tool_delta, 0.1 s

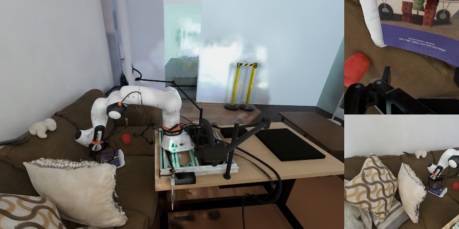R -592 907 1191, 23 80 55, -84 45 -31, 89. Camera 992, 0 43 90, 100 0 0

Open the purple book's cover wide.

R510524502501503498499
